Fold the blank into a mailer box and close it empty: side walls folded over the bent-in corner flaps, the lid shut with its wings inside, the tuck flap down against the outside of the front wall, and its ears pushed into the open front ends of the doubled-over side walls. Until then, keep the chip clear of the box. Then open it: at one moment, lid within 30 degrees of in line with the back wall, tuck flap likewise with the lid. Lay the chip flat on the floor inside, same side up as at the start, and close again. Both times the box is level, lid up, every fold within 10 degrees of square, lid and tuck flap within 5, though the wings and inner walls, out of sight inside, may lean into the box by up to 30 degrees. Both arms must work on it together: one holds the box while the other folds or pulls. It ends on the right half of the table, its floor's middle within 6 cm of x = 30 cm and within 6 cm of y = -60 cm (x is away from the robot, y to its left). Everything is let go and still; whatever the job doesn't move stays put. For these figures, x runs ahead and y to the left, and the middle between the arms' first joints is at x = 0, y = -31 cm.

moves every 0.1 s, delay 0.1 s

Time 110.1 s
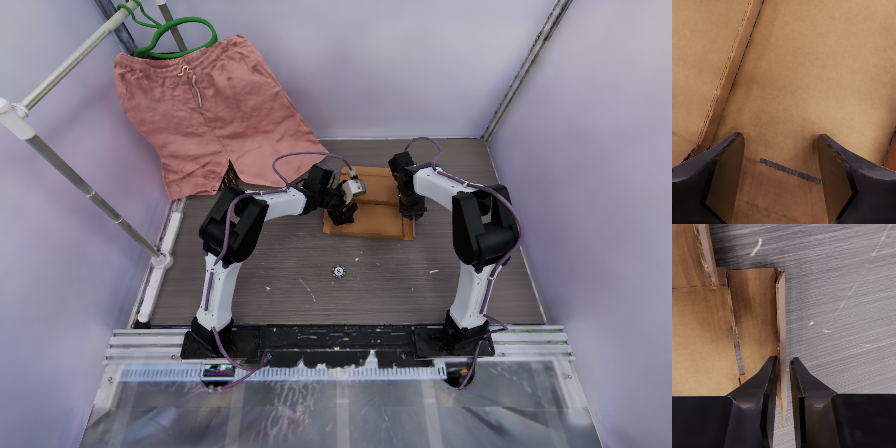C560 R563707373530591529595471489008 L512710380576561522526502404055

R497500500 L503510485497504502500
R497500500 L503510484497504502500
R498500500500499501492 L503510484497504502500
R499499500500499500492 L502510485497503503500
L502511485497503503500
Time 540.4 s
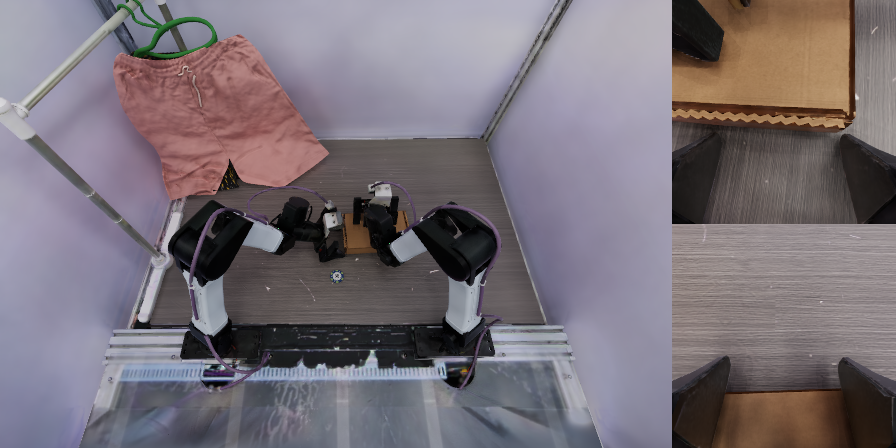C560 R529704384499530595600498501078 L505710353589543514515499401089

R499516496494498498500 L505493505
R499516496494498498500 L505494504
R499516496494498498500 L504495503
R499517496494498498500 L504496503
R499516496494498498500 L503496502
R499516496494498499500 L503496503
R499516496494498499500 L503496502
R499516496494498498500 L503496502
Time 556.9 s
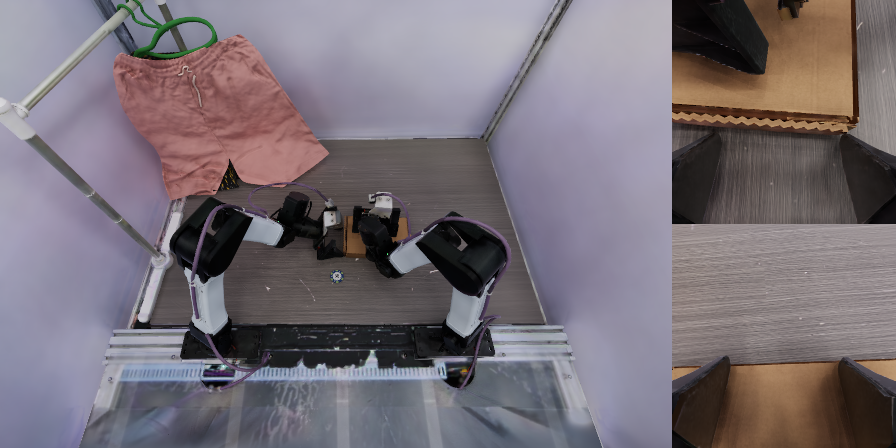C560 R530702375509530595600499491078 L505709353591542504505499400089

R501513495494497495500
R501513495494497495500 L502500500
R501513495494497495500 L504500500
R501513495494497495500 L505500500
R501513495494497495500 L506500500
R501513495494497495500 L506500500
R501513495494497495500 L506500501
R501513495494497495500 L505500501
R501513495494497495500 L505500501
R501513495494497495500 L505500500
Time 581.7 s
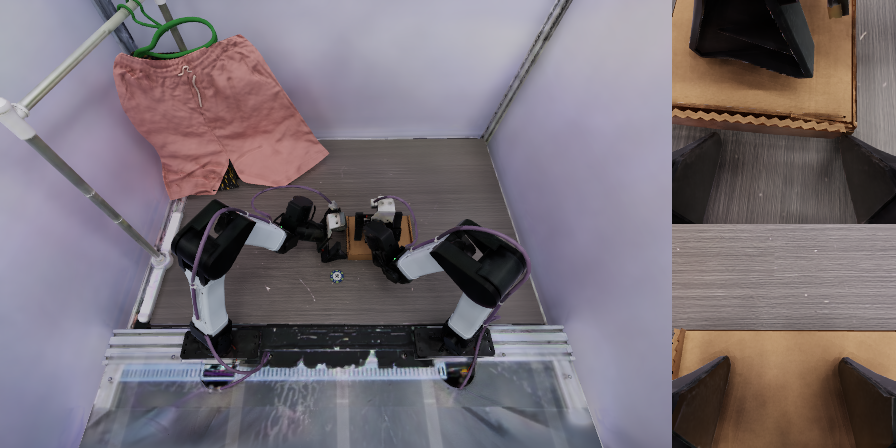C560 R530702369500535594600499500078 L507710352590543509511499401088

R507516492493500495500 L501498501
R507516492493500495500 L501498501
R507516492493500495500 L501498501
R507516492493500495500 L501498501
R507516492493500495500 L501498500
R507516492493500495500 L501498501
R507516492493500495500 L501498501
R507516492493500495500 L501498501
R507516492493500495500 L501498500
R507516492493500495500 L501498500
R507516492493500495500 L501498501
R507516492493500495500 L501498500
R507516492493500495500 L501498499
R507516492493500495500 L501498497
R507516492493500495500 L501498496
R507516492493500495500 L500498495
R507516492493500495500 L499499494
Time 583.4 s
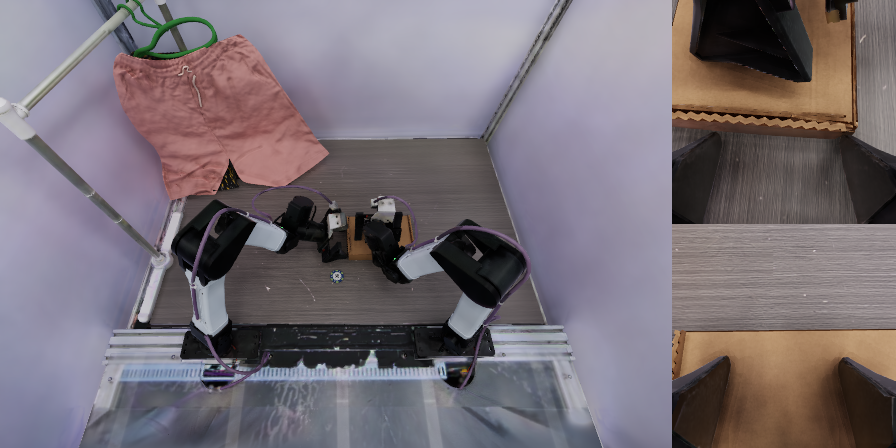C560 R530702369501535594600499499078 L508709352590543509510500401088

R506516492493499495500 L498499493
R506516492493499495500 L498499492
R506516492493499495500 L497499491
R506516492493499495500 L497499490
R506516492493499496500 L497499490
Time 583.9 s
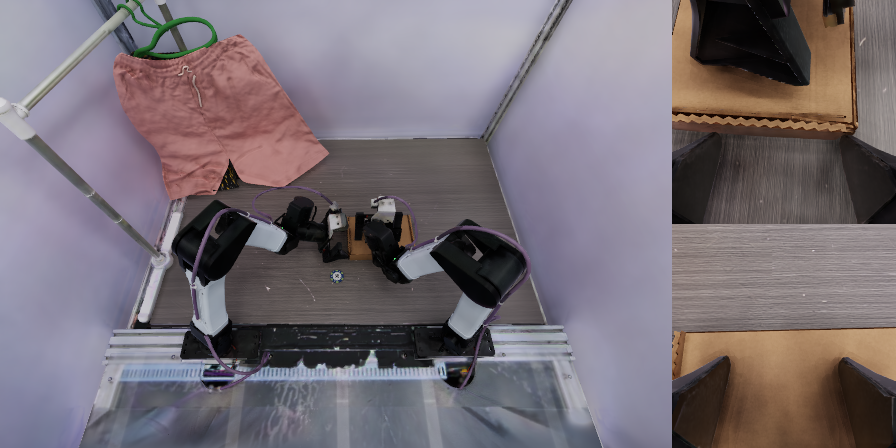C560 R530702369501535594600499499078 L508709352590542510511501401088

R506516492493499495500 L497499490
R506516492493499495500 L497500490
R506516492493499495500 L497500490
R506516492493499495500 L496500490
R506516492493499495500 L496500490497500501500
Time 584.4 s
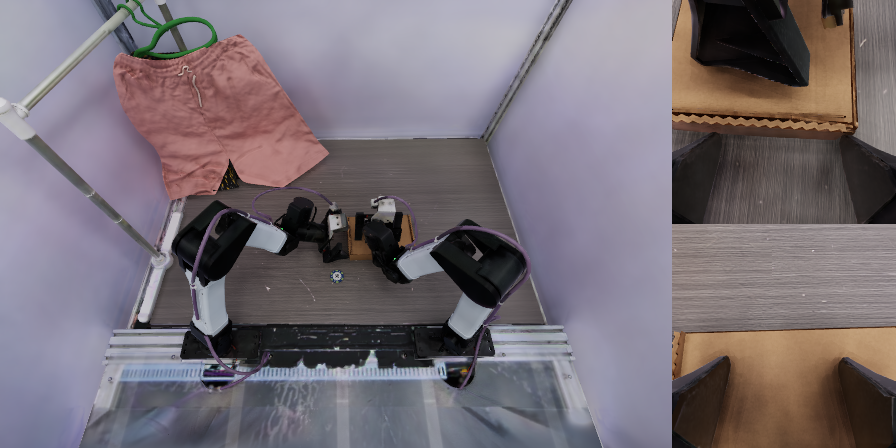C560 R530702369501535594600499499078 L508709352590542511511502401088

R506516492493499495500 L497500492497500501500
R506516492493499495500 L497501495
R506516492493499495500 L497502498
R506516492493499495500 L497503499
R506516492493499495500 L495503500
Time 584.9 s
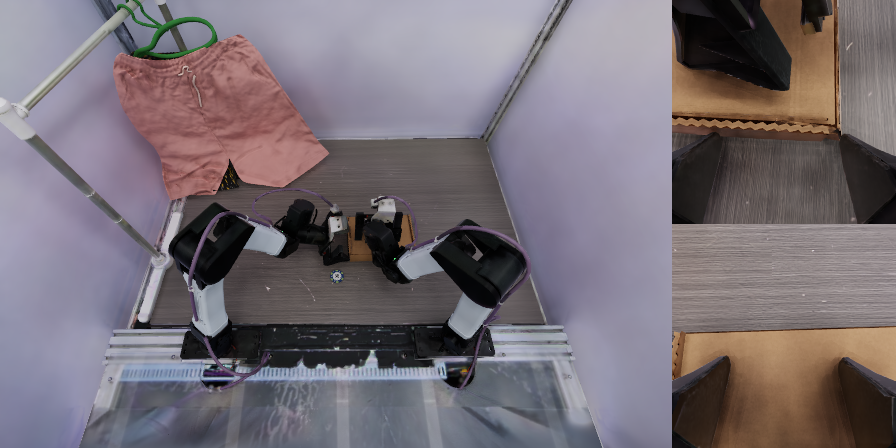C560 R530702369501535594600499499078 L509708349590542510511501401088

R506516492493499495500 L495504501
R506516492493499495500 L496503501
R506516492493499495500 L496503501
R506516492493499495500 L498502500
R506516492493499495500 L498501500
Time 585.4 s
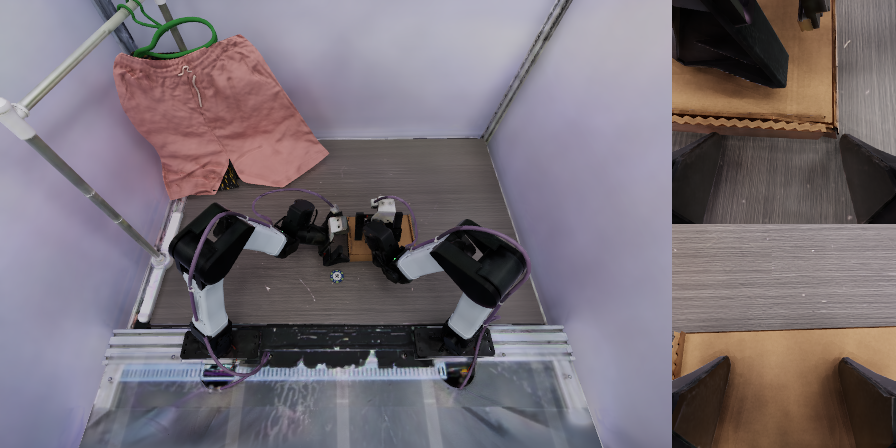C560 R530702369501535594600499499078 L509708349590543509510499401088

R506516492493499495500 L498501501
R506516492493499495500 L499501501
R506516492493499495500 L499500501
R506516492493499495500
R506516492493499495500
R505513493492499495500 L498500501
R504510494491499494500 L497500500
R502504496491499494500 L496500501
R500499498492499494500 L495499501
R500495499493498495500 L497497504501499499500
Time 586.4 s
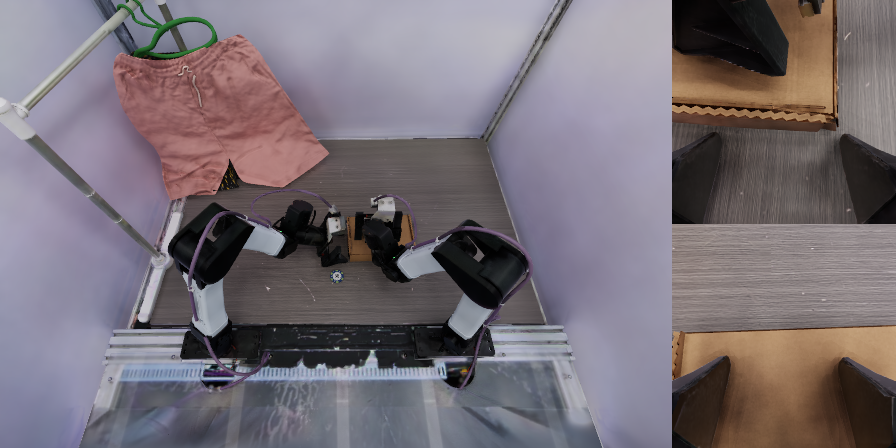C560 R530702369502538593600498498078 L507709349590543509511498401088

R500492500495498496500 L499497505501497499500
R499488501496498497500 L501498506501496499500
R499484503498498498500 L502498507501495499500
R498484504 L502497509502494499500
R497484505 L502498510502493499500
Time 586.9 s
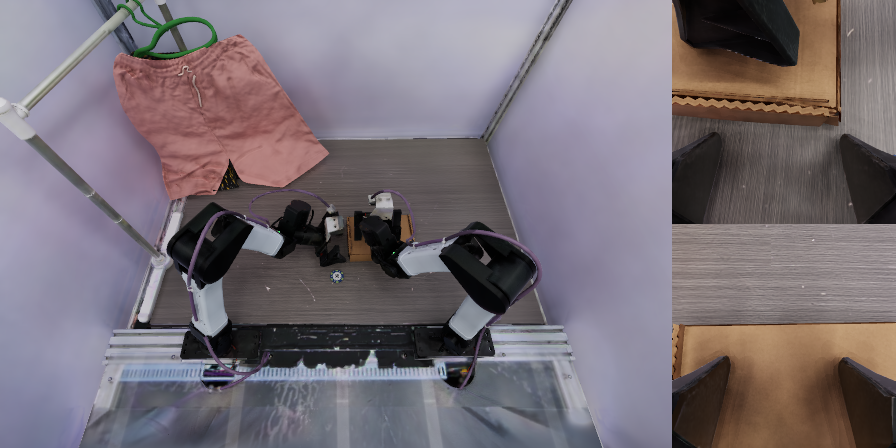C560 R530702367502543590600495500078 L506709349590543511513498401088

R498485512502498500500 L501499508502494500500
R499485517503497500500 L502499506502495500500
R501485521503497501500 L502499506502496500500
R501485523503497501500 L502498506502496500500
R502485523503498501500 L502498506502497500500
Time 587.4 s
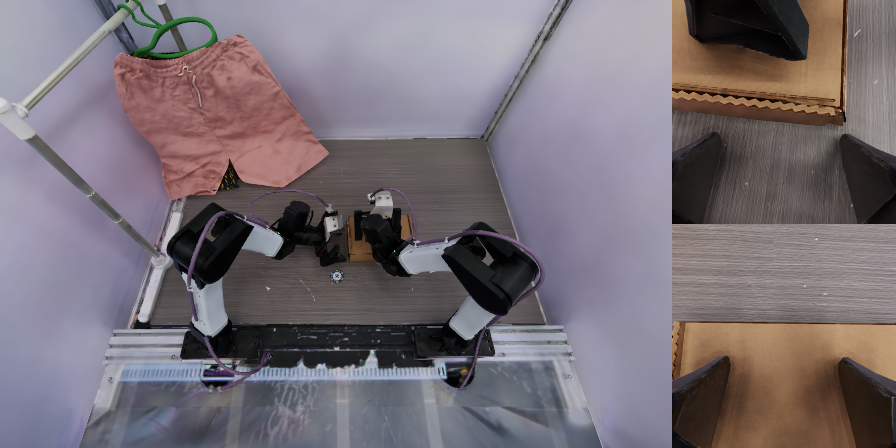C560 R530702368499545590600495504078 L506710350589543513515498401088

R502485520504500500500 L503498506502497500500
R502485518505501500500 L503498506502497500500
R502487516505502500500 L502498506502497499500
R502489516506502500500 L502498504
R502492516505502500500 L502499502
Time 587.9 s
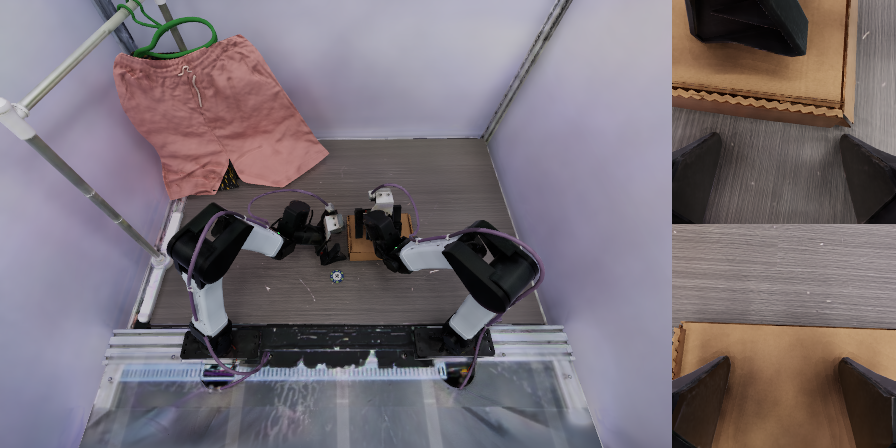C560 R530702370497545589600496505078 L506709352589542516518499402088

R503495515504502500500
R504495513504502499500 L501502498
R505496511503502499500 L500502497
R506496510502502498500 L500503497
R507496509501502498500 L500503497
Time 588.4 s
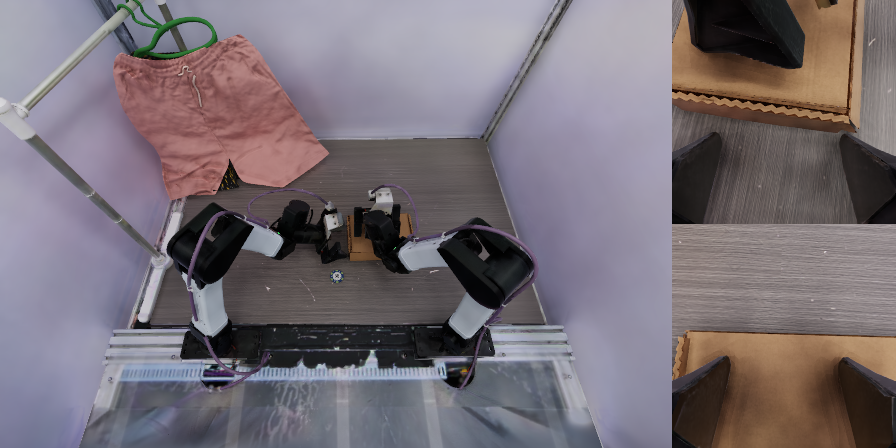C560 R529702371496543590600497505078 L506709352589542518519500402088

R507496509501502497500 L501502498
R507496509501502497500 L500502498
R507496509501502497500 L500502499
R507496508501502497500
R507496509501502497500
R507496509501502498500
R507496509501502497500
R507493506501502497500
R507490504500503496500
R507485502500503496500
R506480501500503496500
R505475502501503497500
R503470502502503498500
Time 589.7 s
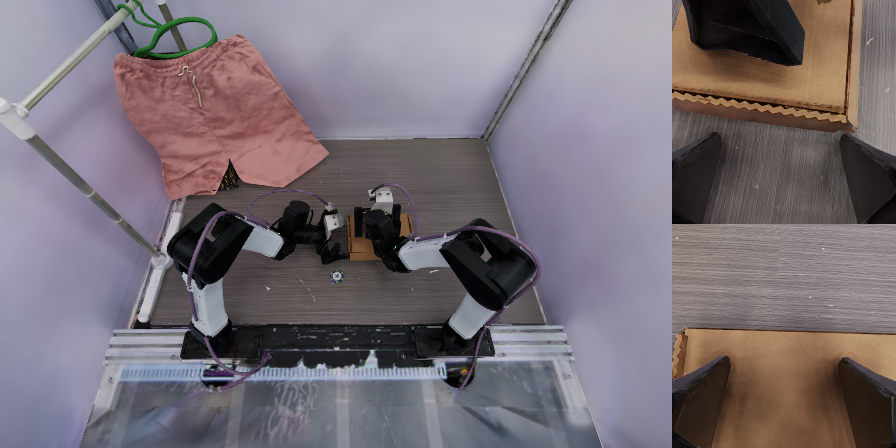C560 R530702370498546589600495505078 L506709352589542517519500402088

R500470506504502499500
R499470509506502501500
R498470512508503502500
R497470513508503502500
R497470514509502503500
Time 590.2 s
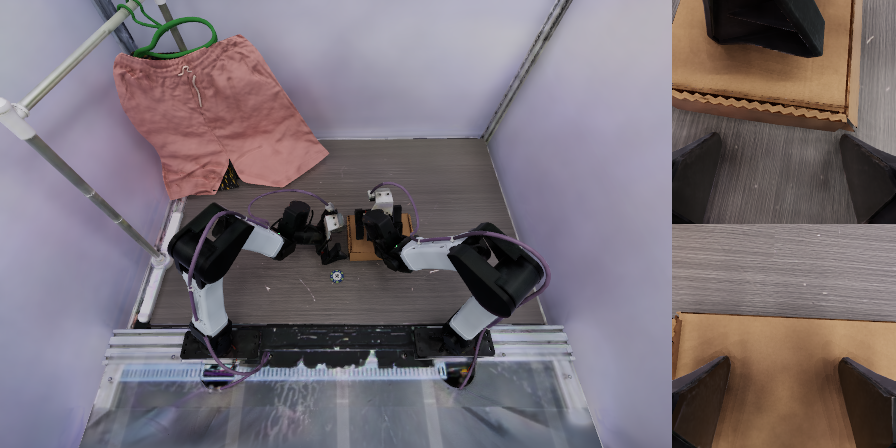C560 R530702368499548587600493506078 L506709352589542517519500402088

R496469514509502503500
R498471519509502503500
R499473524509502504500
R501476528509503504500
R501478530509503505500
R500478529509503505500
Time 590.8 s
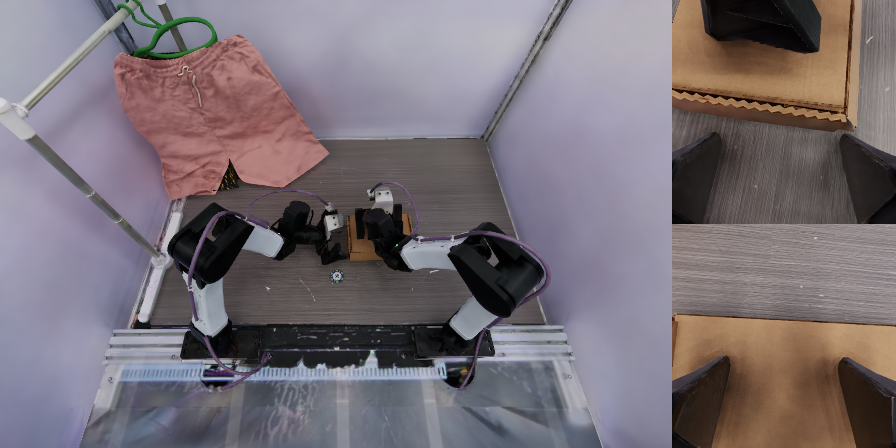C560 R532702370500548588599491505078 L506709352589542517519499402088

R498478525509502505500
R497478521509502505500
R496481520509502505500
R496484520509502506500
R497484520509502506500
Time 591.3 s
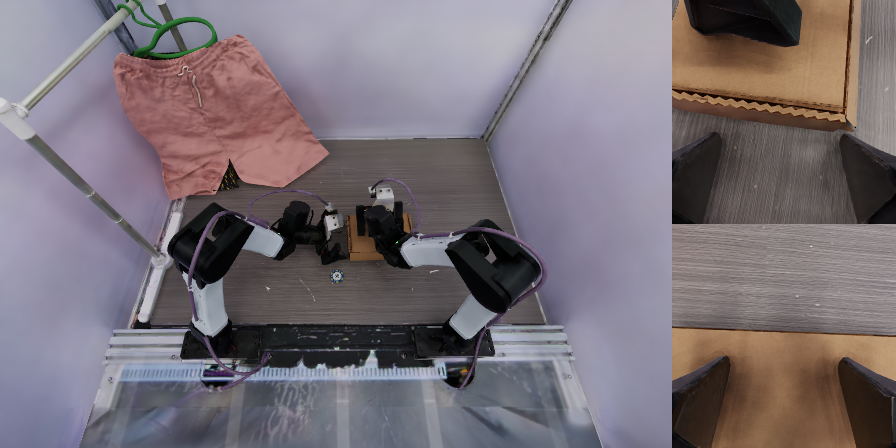C560 R532702372499547588600492505078 L506709352589542517519499402088

R498486518508502505500
R499490516507502504500
R499492515506502504500
R500493514506502503500
R501493512504502502500
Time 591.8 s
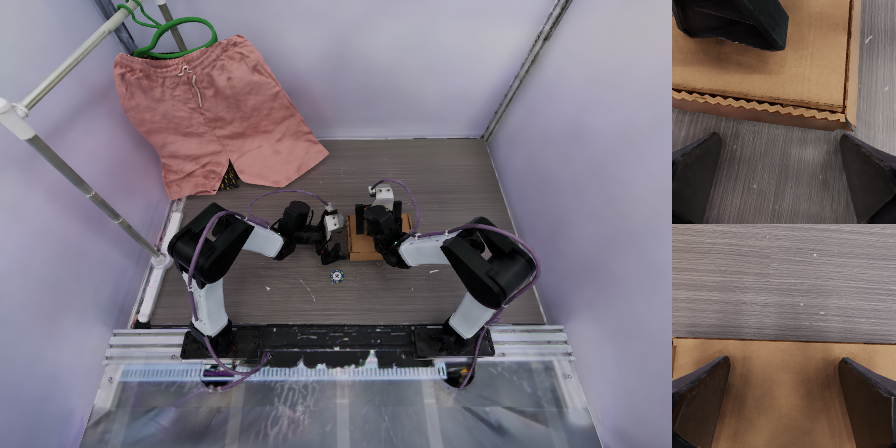C560 R531702373499545589600494505078 L506709352589542517519499402088

R502493511504502502500
R503493510504502501500
R503493510504502501500
R503493510504502501500
R503493510504502501500
R503493509503502501500
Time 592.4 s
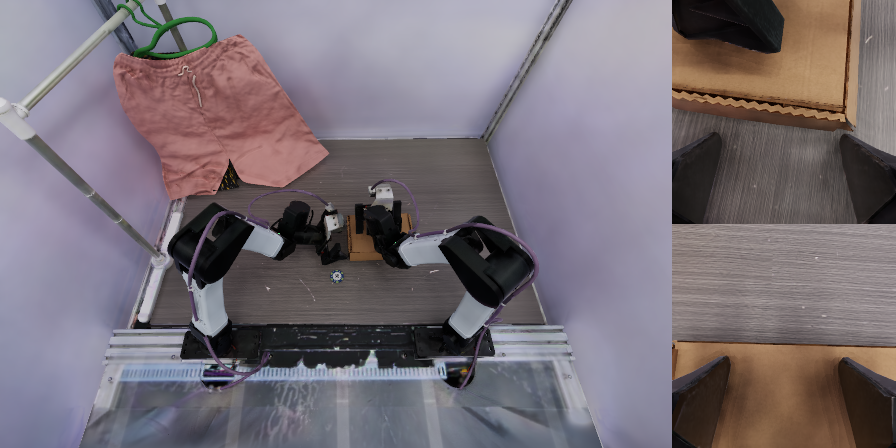C560 R531702374499544590600494504078 L506709352589542517519499402088

R502493508503502501500
R501493506
R500493505
R499493504
R499494504
